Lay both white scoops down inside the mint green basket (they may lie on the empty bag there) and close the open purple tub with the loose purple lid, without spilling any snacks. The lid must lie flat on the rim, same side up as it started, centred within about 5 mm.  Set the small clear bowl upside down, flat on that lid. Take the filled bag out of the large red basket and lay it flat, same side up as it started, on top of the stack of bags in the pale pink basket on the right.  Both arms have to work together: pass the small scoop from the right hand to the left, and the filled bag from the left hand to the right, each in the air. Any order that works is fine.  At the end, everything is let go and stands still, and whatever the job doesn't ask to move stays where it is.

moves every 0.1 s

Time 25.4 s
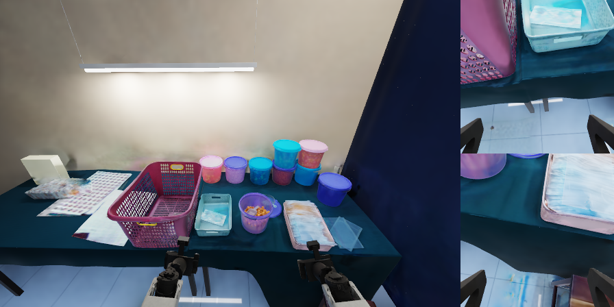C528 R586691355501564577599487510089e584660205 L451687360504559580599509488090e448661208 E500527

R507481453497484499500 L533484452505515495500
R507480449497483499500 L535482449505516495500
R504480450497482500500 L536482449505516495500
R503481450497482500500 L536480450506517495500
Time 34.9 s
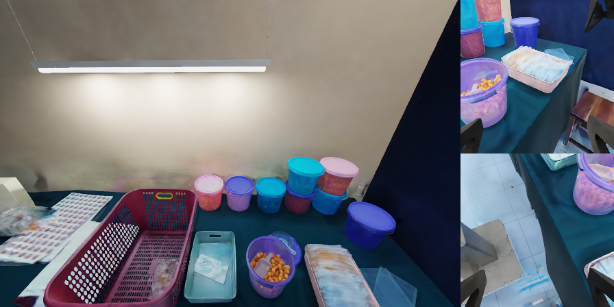C527 R589655280436571530543500590089e638610157 L513651284585520549550500413090e419631160 E500527

B519502500
B520503500
B520503500
B520503500
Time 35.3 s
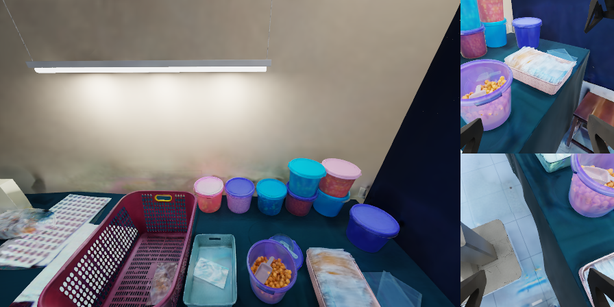C527 R587654281436571530543500590089e636608157 L511649284585520548549500413090e417630160 E500527

B519503500
B519502500
B519502500
B519502500
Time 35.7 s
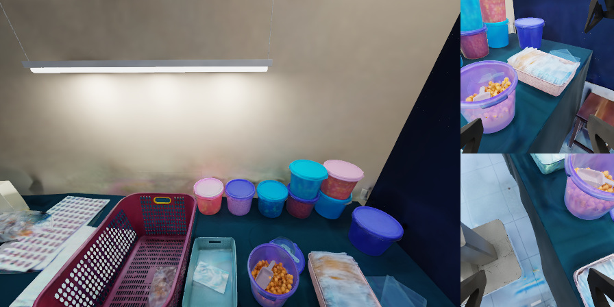C528 R589657280436571529542500591089e640611157 L513652283584520550551500414090e421633157 E500527

B520503500
B520503500
B520503500
B519503500
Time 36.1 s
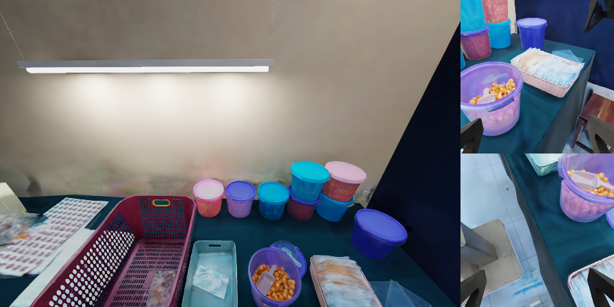C527 R589654279436571530542500591089e639608155 L513649281585520549550500414090e421629157 E500527

B519503500
B519502500
B519502500
B520502500
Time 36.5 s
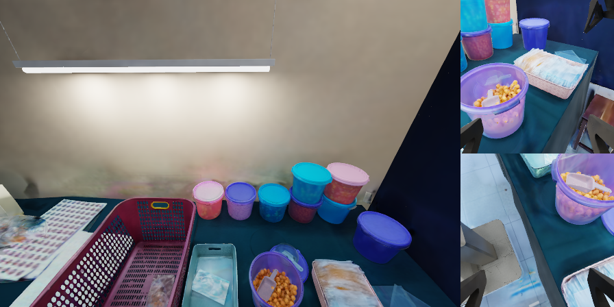C526 R588652281436571529542500591089e638607158 L512648283585520550551500414090e419628158 E500527

B520503500
B520503500
B520503500
B519503500
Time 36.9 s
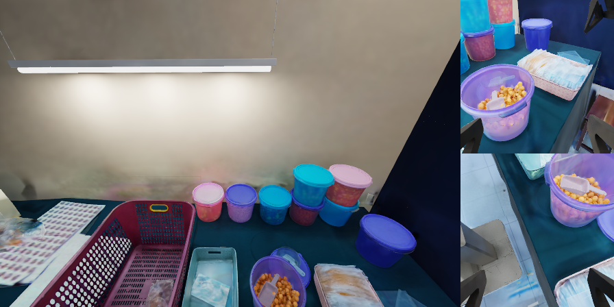C527 R586658284436571531543500590089e634613160 L510654288585520548549500413090e415634165 E500527

B519502500
B519502500
B519502500
B520503500
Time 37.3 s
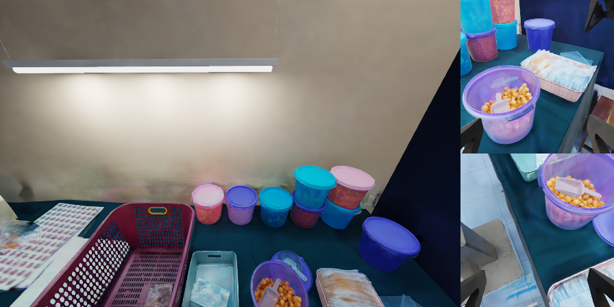C527 R587659279436571530542500591089e637614155 L511655282585520549550500413090e418635157 E500527

B520503500
B520503500
B519503500
B519503500
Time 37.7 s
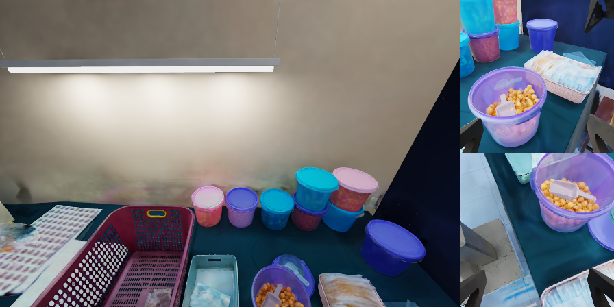C527 R588655281436571530542500591089e637609157 L512650284585520549550500413090e419631159 E500527

B519502500
B519502500
B520502500
B520503500
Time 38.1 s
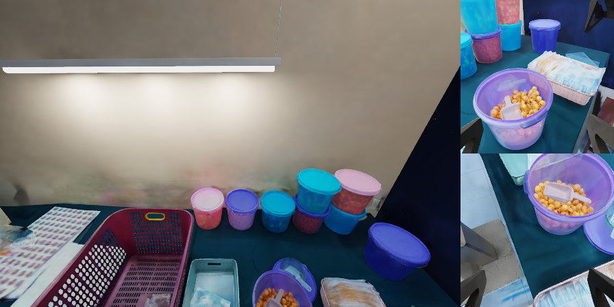C527 R586652281436571530543500590089e635606157 L510647284585520549550500413090e416628160 E500527

B520503500
B520503500
B519503500
B514502500
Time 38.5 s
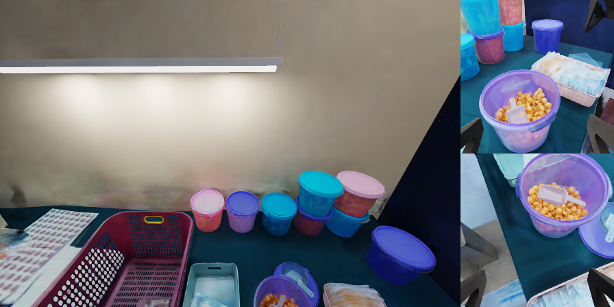C527 R586660281436571530543500590089e635615157 L510656285585520549550500413090e416636160 E500527

B509502500
B505502500
hold
hold
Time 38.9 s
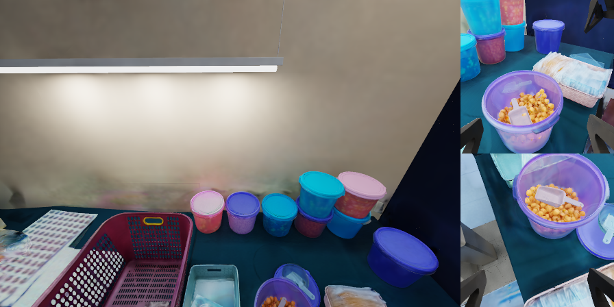C527 R585656279436571530542500591089e634611156 L509652282585520549550500413090e416632158 E500530

hold
hold
E501681
E501681
E501638
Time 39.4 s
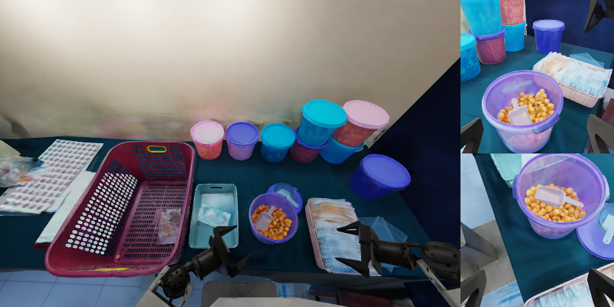C551 R588647279436571530543500590089e637601155 L512642282585520549550500413090e419623157 E500552

E501562
E501512
hold
hold
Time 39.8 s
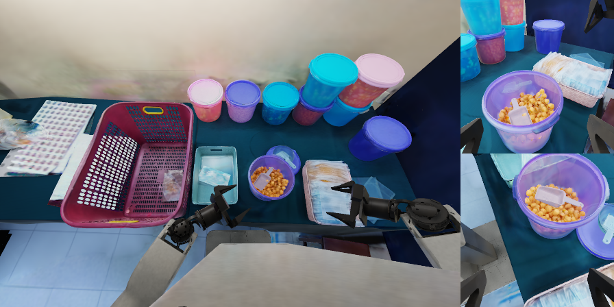C564 R589642278436571530542500591089e639596156 L513637280585520549550500414090e420618156 E500563

R493500510500492498460
R485502520501485496460
R480501532502477493461e533511568
R481499540504474492481e534510582
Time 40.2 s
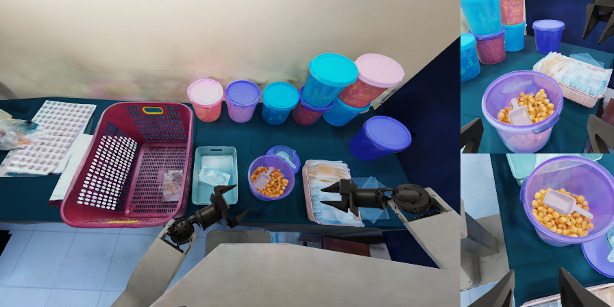C564 R583643283435573518525498597036e647598169 L512637280585520549550500414090e420618156 E500563

R481499537503477493500e528507577
R483501530502479494500e525502568
R486500530502480494500e522500566
R490498529503482493500e519498561
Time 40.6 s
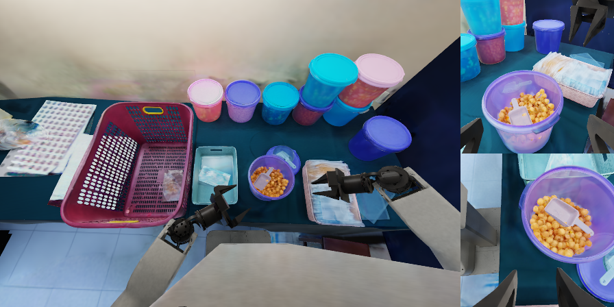C564 R577644290435576507507496600034e652601185 L512637280585520549550500414090e420618156 E500563

R490498528503484494500e515499557
R490498525502485495500e510499552
R491498525502486495500e506501549
R492498524502487495500e503503546
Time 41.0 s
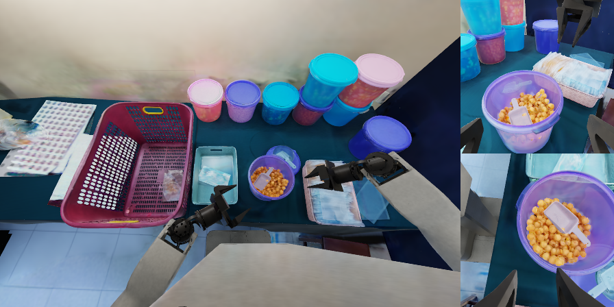C564 R573645295438578498491495599034e655602199 L512637280585520549550500414090e420618156 E500563

R491498524503487495500e499505544
R491497523503487496500e497506541
R488497528503484495500e492510549
R483499535503479494500e485514563
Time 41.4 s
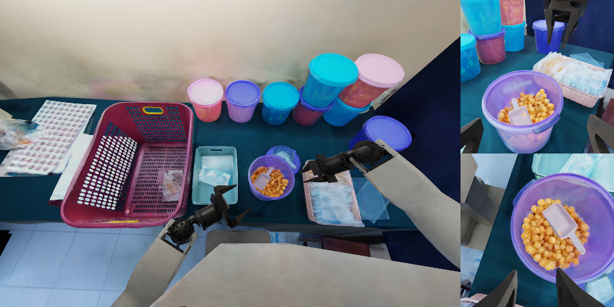C564 R570646301443581490476495597034e654604211 L512637280585520549550500414090e420618156 E500563

R477499542503474493500e478516576
R469505548503467491500e469518590
R463510554504461489500e460517604
R457529552505456487500e453517606
